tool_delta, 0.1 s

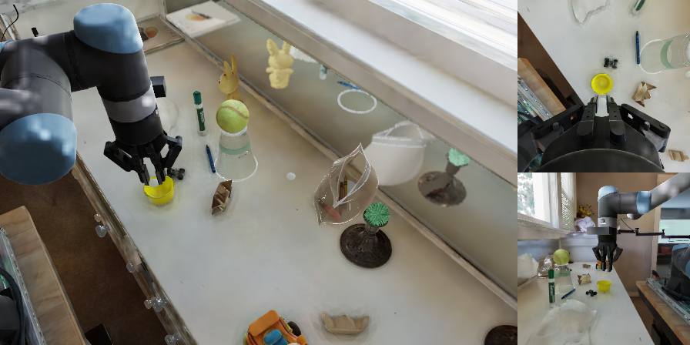R -194 533 484, 0 100 1, 99 0 11, 17. Camera 629, 0 74 68, 100 0 0

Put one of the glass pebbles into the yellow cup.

R508499511500500500483
